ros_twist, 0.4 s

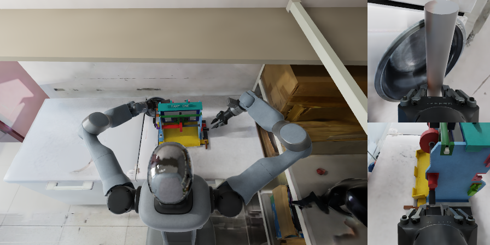R 494 -213 155, -3 57 -82, 100 5 0, 31. L 751 140 68, 64 -52 -57, 76 27 60, 30. Camera -174 -43 1177, 56 1 -83, 1 -100 -1

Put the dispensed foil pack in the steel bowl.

right_twist: {linear: {x: 0.000, y: 0.000, z: 0.000}, angular: {x: 0.00, y: 0.00, z: 0.00}}
right_gripper: {position: 0.033}
left_twist: {linear: {x: 0.000, y: 0.001, z: 0.002}, angular: {x: 0.00, y: -0.01, z: 0.00}}
left_gripper: {position: 0.047}
